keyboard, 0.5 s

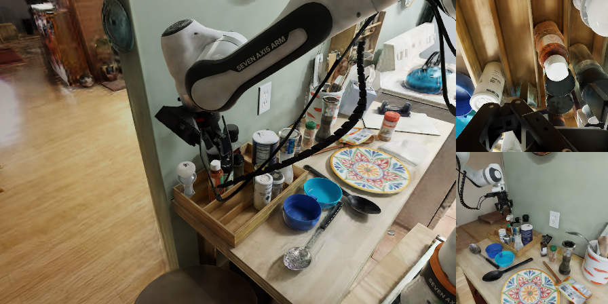R -36 441 621, 18 97 15, -62 0 79, 65. Camera 634, -1 58 82, 100 1 0

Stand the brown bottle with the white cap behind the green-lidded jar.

> d1 r1 q1
